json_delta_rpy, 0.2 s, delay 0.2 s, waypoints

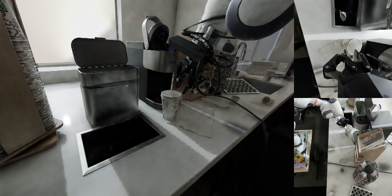R 560 105 162, 30 0 -95, 95 -1 30, 38. Camera 277 484 320, 73 -54 -42, -57 -82 5

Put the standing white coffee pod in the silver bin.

{"arm": {"position": {"x": -42.9, "y": -115.5, "z": 24.8}, "rotation": {"roll": -1.3, "pitch": 6.2, "yaw": 10.0}, "grip": 0.82}}
